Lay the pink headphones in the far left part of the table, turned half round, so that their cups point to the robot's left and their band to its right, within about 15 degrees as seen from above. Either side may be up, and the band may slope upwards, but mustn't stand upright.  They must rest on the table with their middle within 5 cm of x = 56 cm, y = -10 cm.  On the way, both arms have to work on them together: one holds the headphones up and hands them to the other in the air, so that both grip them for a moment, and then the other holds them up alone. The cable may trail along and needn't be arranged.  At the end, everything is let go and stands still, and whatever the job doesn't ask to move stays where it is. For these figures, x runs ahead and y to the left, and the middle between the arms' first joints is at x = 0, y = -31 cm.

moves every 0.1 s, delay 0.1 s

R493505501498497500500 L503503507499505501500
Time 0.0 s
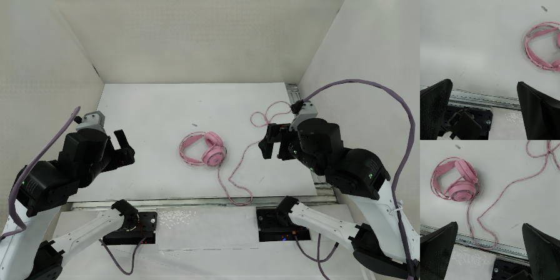C560 R547631328473552581596518521083 L425637321494560580598488517083

R487510503495494499500 L506505514499510501500
R477517505492489498494 L511508524499517502500
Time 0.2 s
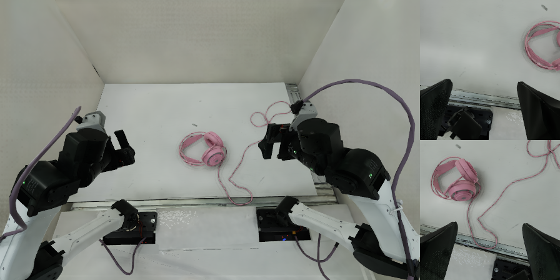C560 R547632328471553580596519522083 L425638321494562578598489516083

R470521508490486497494 L518507532500524502500
R464523509489482496491 L525505538501531502500
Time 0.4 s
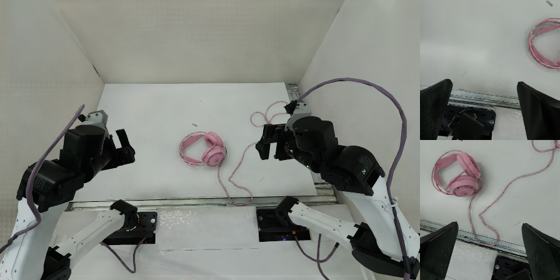C560 R544636328469559574595518525078 L425641324497564577599490512083

R460521509490481497495 L528505542501535502500
R459519510492480498492 L529505543502536502500
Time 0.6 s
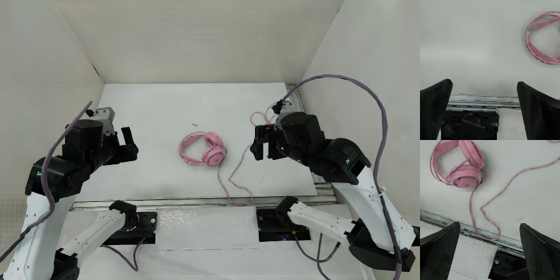C560 R538641329466567566593517531074 L427643329505566575600492500083

R459519510492479498495 L528505542503536503500
R460518509493479498492 L528503541505536502500
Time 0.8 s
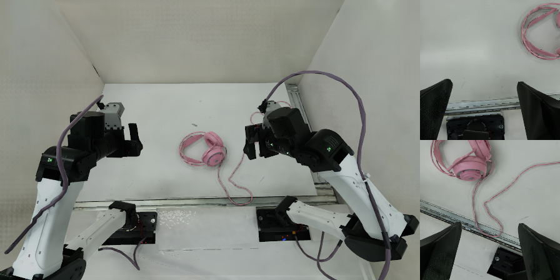C560 R533646331463572558591517538069 L430645335515568571599493486083

R459517509494478497495 L526502540506535502500
R459517509495478496492 L523502540506533502500
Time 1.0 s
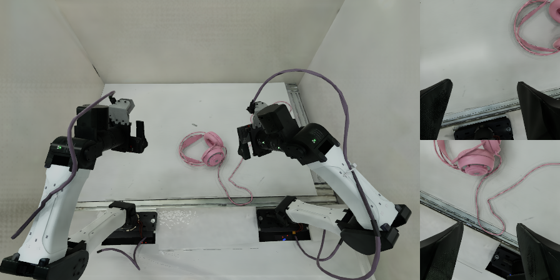C560 R529650332460577550588517544065 L433647340525570567595494471083

R459515509495478496495 L523502540507533502500
R458512509496478496492 L523500540508533502500
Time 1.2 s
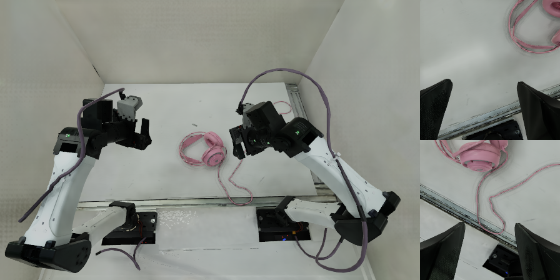C560 R524656333461582541585515551061 L436651346533572561591494458083

R458508510497478497495 L522496540509533502500
R459507511499478497492 L521490540511532501500
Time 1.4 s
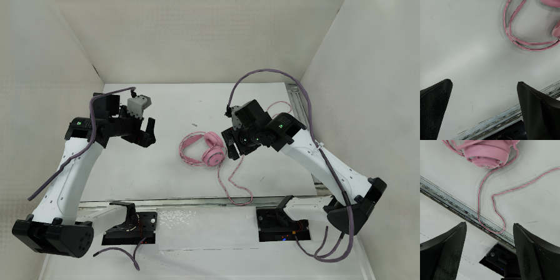C560 R519660334461586533581515558056 L438656350540574554584495446083

R460508510499478497495 L521488541512532500500
R460509510499478496494 L521491541512532500500
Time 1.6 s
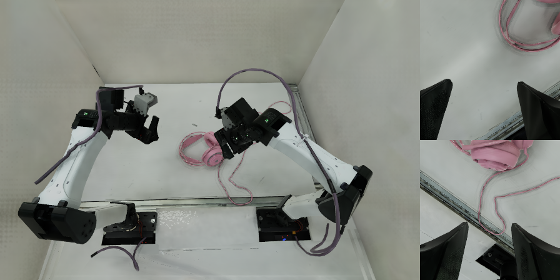C560 R516662335462588527577514563054 L440656355545574550578496437083

R460510510499478495500 L520493540511532500500
R461511509499478494500 L520494539511532500500
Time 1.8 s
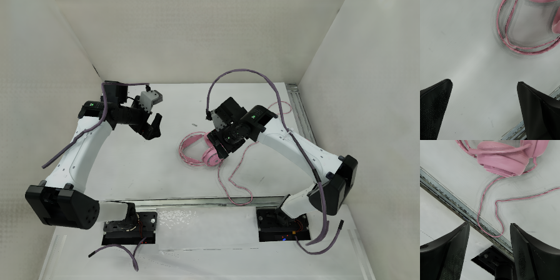C560 R510665336463590522571513569051 L443658360550574545568498427083

R465513506498477493500 L520494537511532500500
R468515504498477491500 L520496533509532500495
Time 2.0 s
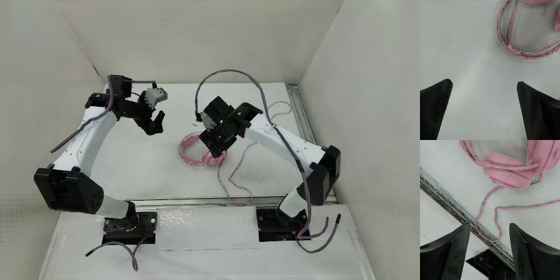C560 R503670339465592515563511577050 L445659369556573539555502416083

R470516503498477490500 L520498530508532499495
R472517502498478489500 L521499528507532499500
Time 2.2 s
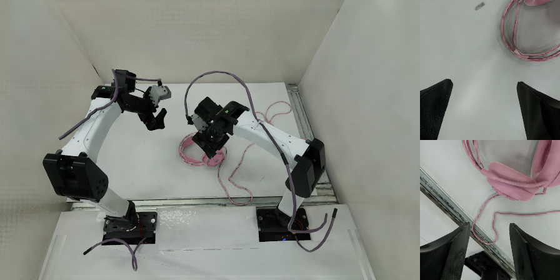C560 R498673340469594510556509583050 L447661375560573533543505410079

R476516501499479490500 L521499524506531498500
R485510500499484492500 L518496514504525498500
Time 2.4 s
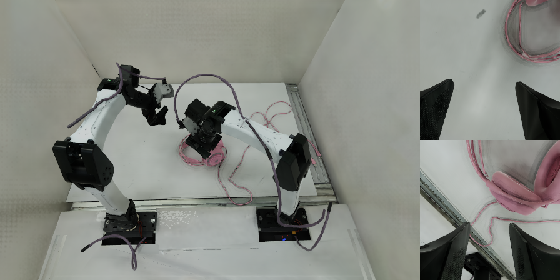C560 R493678341473596506548508587050 L449663381562573526531508405079

R490507500500486493500 L516495509503522497500
R492504501501488494500 L515494504503519497500
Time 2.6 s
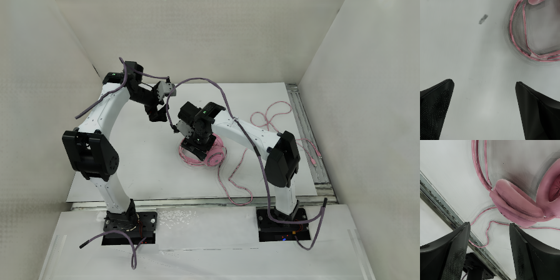C560 R491680341476597503542508590050 L450664384564574522522510403079

R491504501501488495500 L515493505502517496500
R492505500501489495500 L515495504501516496500
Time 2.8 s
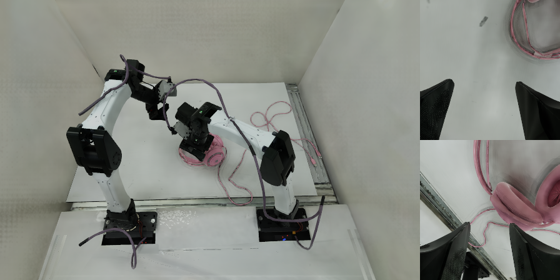C560 R490681341477597502539508592050 L451664386565574519516511402079

R496502500501492495500 L513495499500512496500
R497500501502493496500 L513494497500511495500
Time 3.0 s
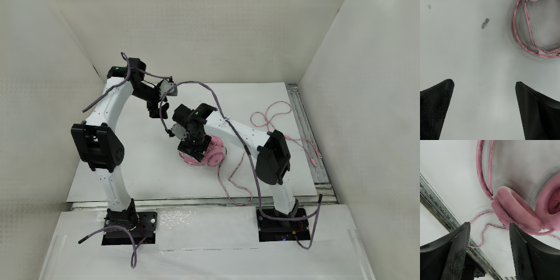C560 R489683341479598500536508593050 L451665388565574516511512401079

R497499501502494496500 L513493495500510495500
R496500501502493496500 L514492499500511495500
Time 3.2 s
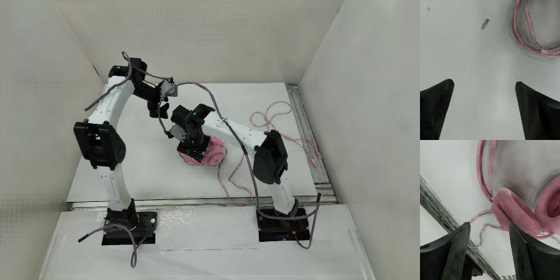C560 R488684342481598500533507594050 L451666388566574514507513401079

R495501501502493496500 L515493501500511495500
R496502501502493496500 L515494500499510495500
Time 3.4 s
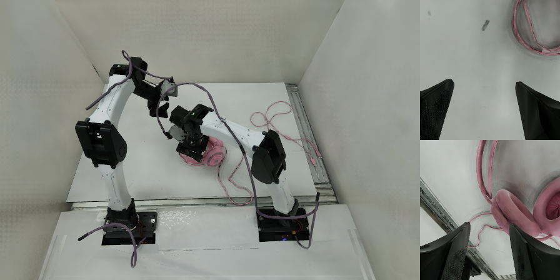C560 R487685342482598500531506595050 L452665391566574513503515401079

R498499500502494497500 L513494495498508495500
R499496500502496498500 L512492492498506495500
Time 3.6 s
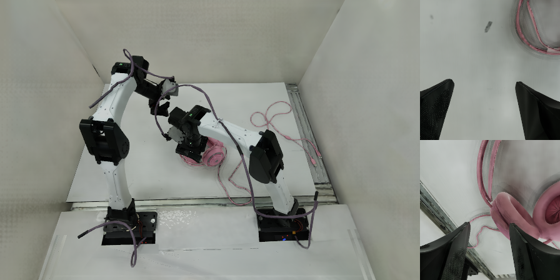C560 R487686342483599499529506595050 L453666392566574511500515401079

R500494500502497499500 L511491491498505495500
R500494500501497499500 L511490492499504495500
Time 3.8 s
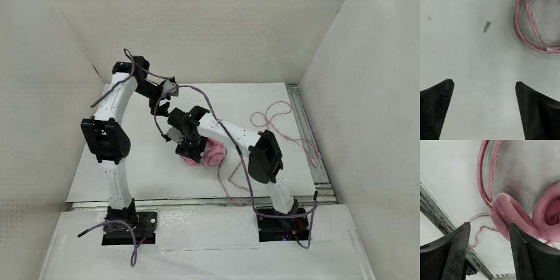C560 R487686342484599499529505596050 L453667391566574510499514401079

R500494500501497499500 L511490492499503495500
R500494500 L511491493499503495500
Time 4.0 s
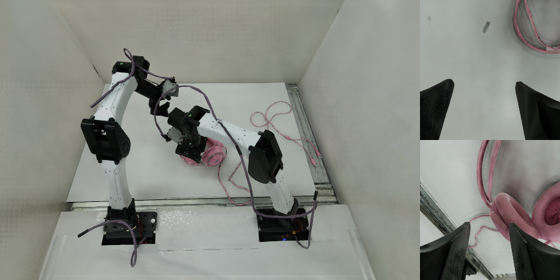C560 R487686342484599499529505596050 L453666391566574510498514401079

R500495500 L510491494499503495500
R500497499 L506492496500502496500
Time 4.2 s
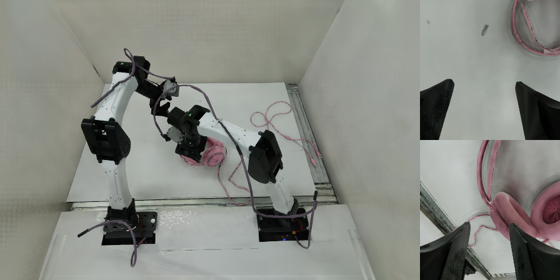C560 R486685342483599500527505596050 L455665390568573508497514401079

L503495497
hold
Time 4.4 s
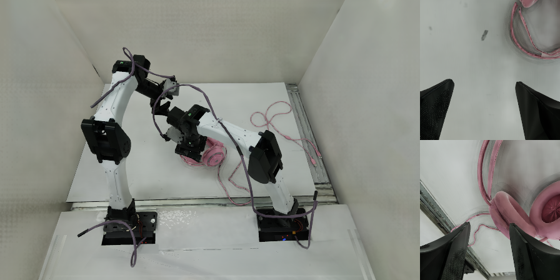C560 R486685342484599500526504596050 L456664390570571508496514401079

L499502499
L498502499
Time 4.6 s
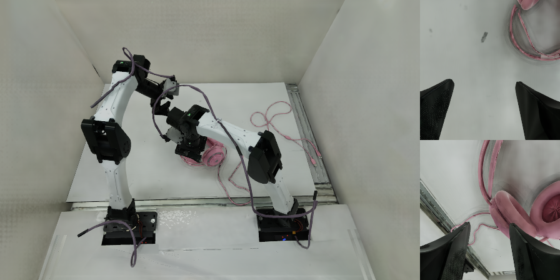C560 R487685342485599499526505596050 L456664390570571507496514401079

L498502499
L498502499
L498502499
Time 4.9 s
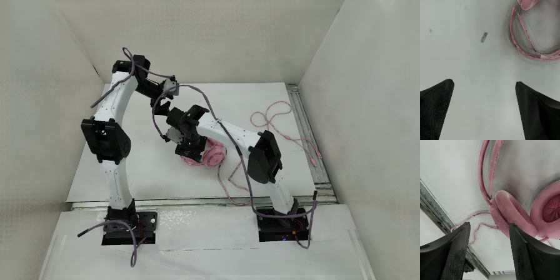C560 R487685342485599499526505596050 L456664390570571507496514401079

hold
hold
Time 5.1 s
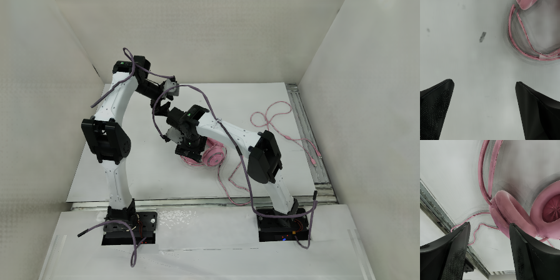C560 R487685342485599499526504596050 L456665389570571506496512401079

L499497501
L499497501
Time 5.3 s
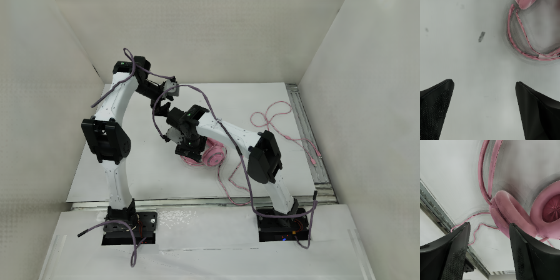C560 R487685342485599500526504596050 L456665389570571506496512401079

L500497500
R497507500 L499497501
R494514499501501501500 L499497501
R491524498 L499498500
R489534497501501501500 L500497500
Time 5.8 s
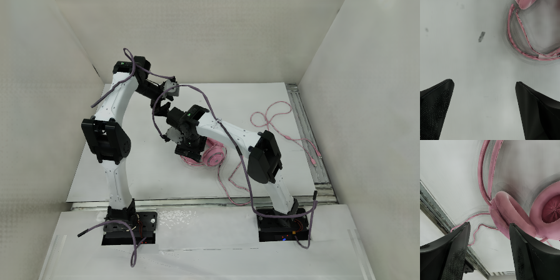C560 R486685342484599500526504596050 L456665389570571506496512401079

R490541497 L500497501
R490541500 L499498500
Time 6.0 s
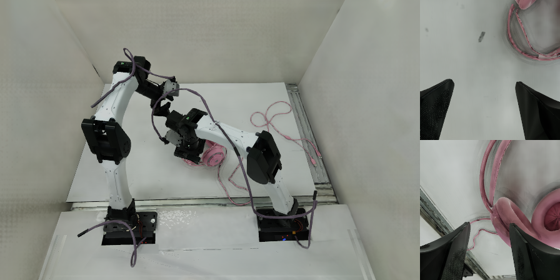C560 R485690341484599500525504597050 L456665389570571506496512401079

R492532502 L499498500
R493528502 L499498501
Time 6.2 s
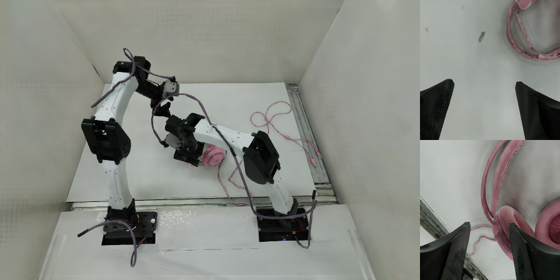C560 R484696341485599500525504597050 L456665389570571506496512401079

R495524501 L500498500
R496525500
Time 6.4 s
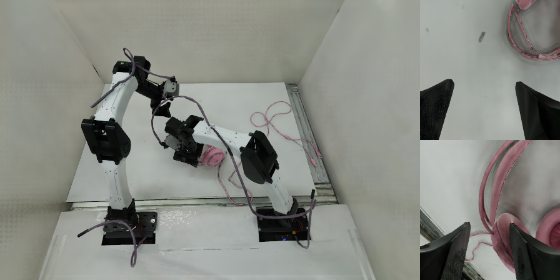C560 R483697342484599500525504597050 L456665389570571506496513401079

R497525499
R498523499
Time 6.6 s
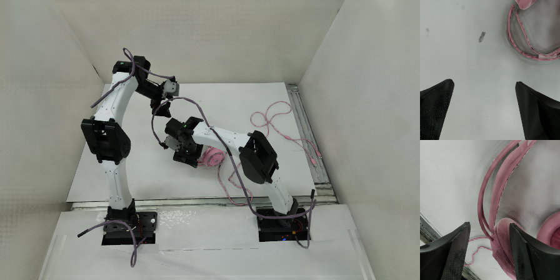C560 R482699342483599501525503597050 L456664389570571506496513401079

R499521498
R500519498
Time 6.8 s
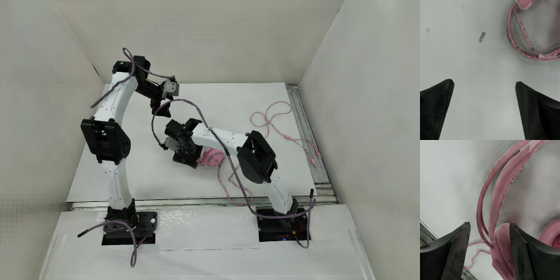C560 R482702342483599501525503597050 L456664389570571507496513401079

R500519498
R500519498
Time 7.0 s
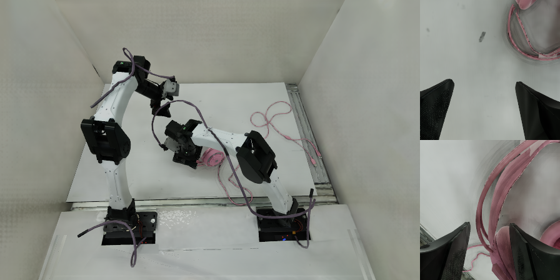C560 R481703342483598501525503597050 L456664389570571507496513401079

R501517497
R502514497
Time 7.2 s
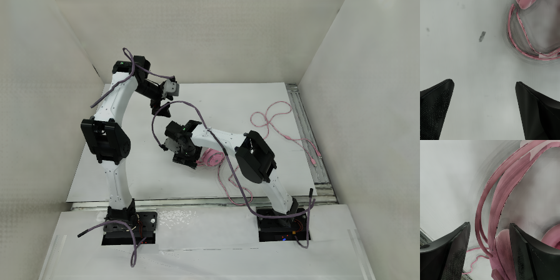C560 R481705343483598501525503597050 L456664389570571507496513401079

R503511496
R503510497
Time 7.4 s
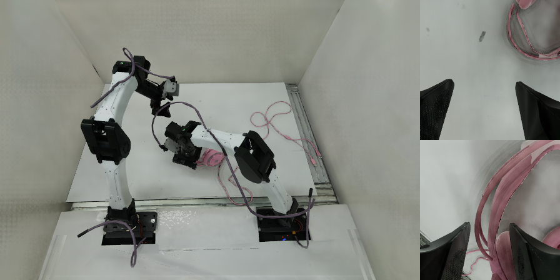C560 R481705343483598501525503597050 L456664389570571507496513401079

R503510496
R504510496
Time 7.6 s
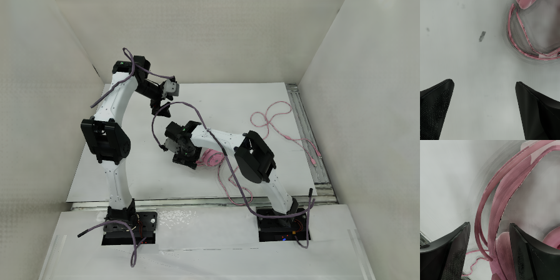C560 R481705342483598501526503597050 L456664389570571507496513401079

R503508497
R501504499
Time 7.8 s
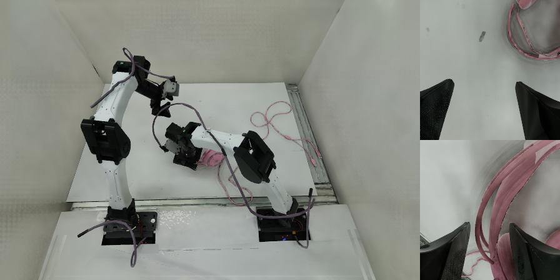C560 R481707342484599501526504596050 L456664389570571507496513401079

R499501501
hold
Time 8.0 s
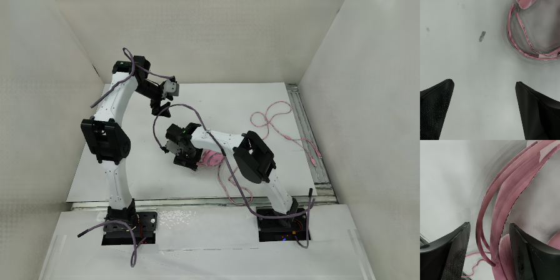C560 R481707342484599501527504596050 L456664389570571507496513401079

hold
hold
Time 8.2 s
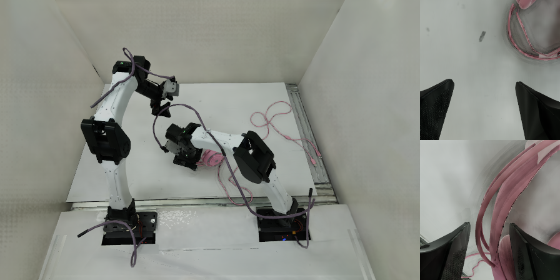C560 R481707342483599501527503596050 L456664389570571507496513401079

hold
R501500499500500500460
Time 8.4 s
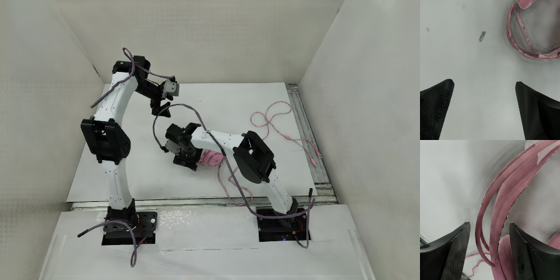C560 R481707342483599501527503596050 L456664389570571507496513401079

R501500499500500500460
R501500499500500500461
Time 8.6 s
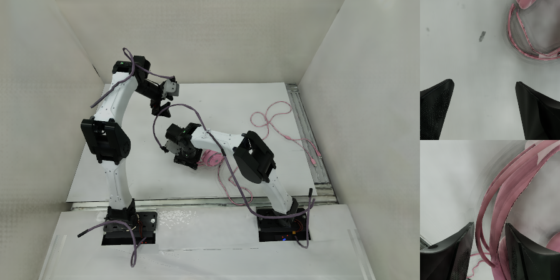C560 R481708342484599501527504596021 L456664389570571507496513401079

R501499500501499500479
R501499501501499500479
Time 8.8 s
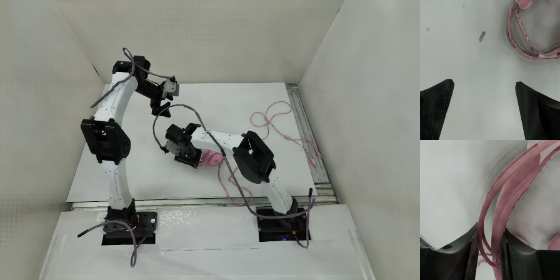C560 R481708341484599501527504596021 L456664389570571507496513401079

R501499501501499500479
R502487500502497500490 L504500496500501500500
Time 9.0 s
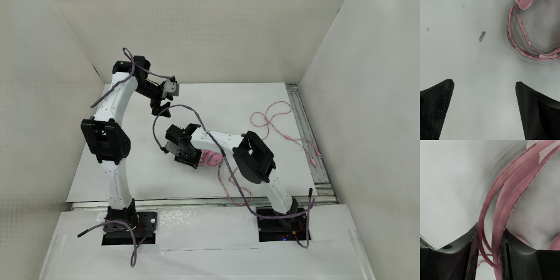C560 R481708341484599501527504596020 L456664389570571507496513401079

R503476500502494499490 L509501492500503500500
R506464496505487498490 L516502486499505500500
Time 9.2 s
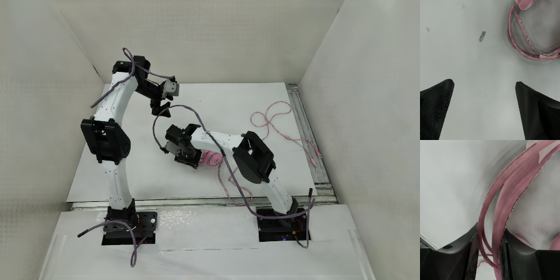C560 R481708341484599501526504596020 L456664389570571507496513401079

R509453492507481497490 L523503479499507500500
R510448489510475498490 L528504475499509500500
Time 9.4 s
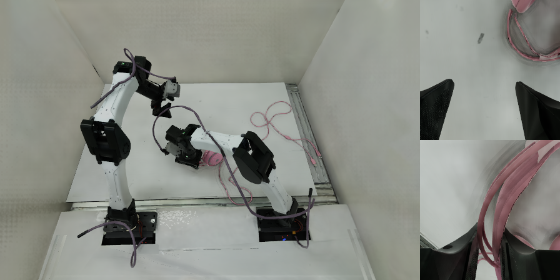C560 R483707339488599499521503598020 L459664387570571505493513401079

R510444488512472501490 L529504474499509500500
R511449488513472502490 L529503475500509500500
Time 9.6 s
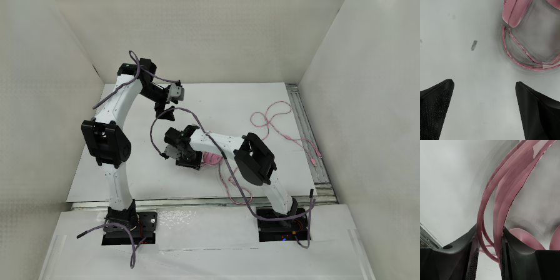C560 R483703337488599500508501600020 L463664382570571501488512401079

R517458489513473500490 L528504476500508500500
R515467495512477500490 L527506477500508500500
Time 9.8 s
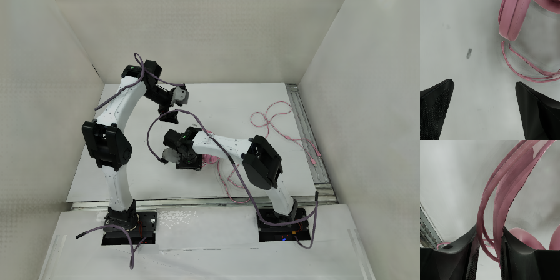C560 R485698333487599502496497600020 L468664378570571498484513402079

R512474499511481500490 L525506479500508500500
R506476504510486502490 L519505484500506500500
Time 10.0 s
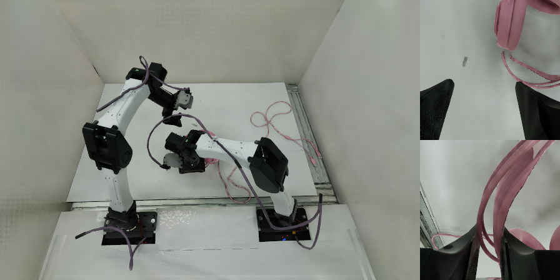C560 R488697332489599503488496599020 L471664376570571495480513403079

R501476507509491503490 L515505487499504500500
R497476509509494504490 L512505489499503500500
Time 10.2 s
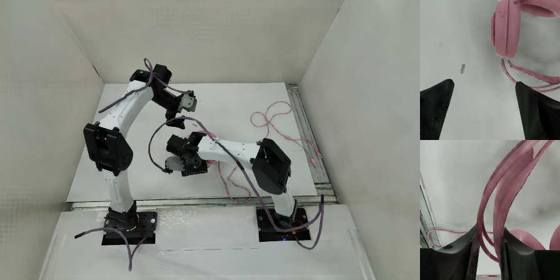C560 R489697331490599503482496598020 L474665373570571493477514404079

R496476509508496505490 L511505489499503500500
R496476509508497505490 L510505489498503501500
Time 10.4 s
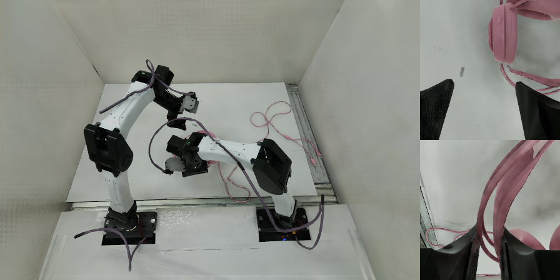C560 R489697331491599503480495598020 L476665372570571492475514404079

R496476508508498505490 L508505491
R497478507507499504490 L507505492
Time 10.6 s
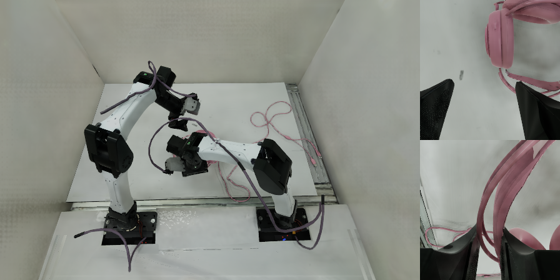C560 R489696331490599505479493598020 L477665371570571491473514405079

R497484506505499503490 L506505492498501501500
R497493504503500502490 L507505491498502501500
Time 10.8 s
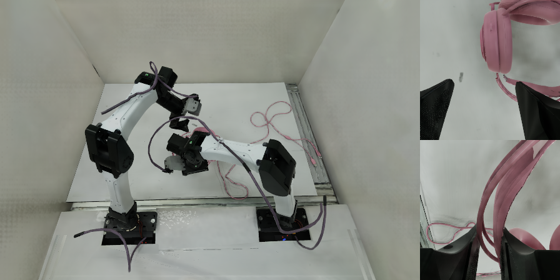C560 R489692332487599508478489597020 L478665370570571490472514405079

R498499503 L507505491
R497501502 L505505493
